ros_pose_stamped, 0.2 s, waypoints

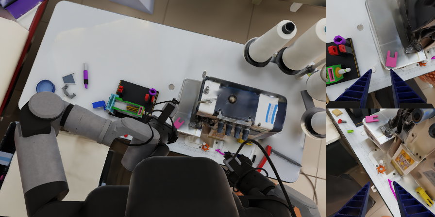R 153 -213 109, 51 47 -72, 68 -74 0, 49. L 277 -20 138, 38 -31 -87, -54 -84 6, 40. Camera 145 -1 1159, 18 0 -98, 0 -100 0
right_pose: {position: {x: 0.1527, y: -0.2131, z: 0.1094}, orientation: {x: -0.864, y: -0.337, z: -0.349, w: 0.135}}
right_gripper: {position: 0.0491}
left_pose: {position: {x: 0.2765, y: -0.0201, z: 0.1380}, orientation: {x: 0.930, y: -0.267, z: 0.234, w: 0.099}}
left_gripper: {position: 0.0405}

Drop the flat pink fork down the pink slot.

right_pose: {position: {x: 0.1526, y: -0.2131, z: 0.1095}, orientation: {x: -0.864, y: -0.338, z: -0.348, w: 0.135}}
right_gripper: {position: 0.0505}
left_pose: {position: {x: 0.2728, y: -0.0246, z: 0.1378}, orientation: {x: 0.925, y: -0.281, z: 0.236, w: 0.098}}
left_gripper: {position: 0.0396}
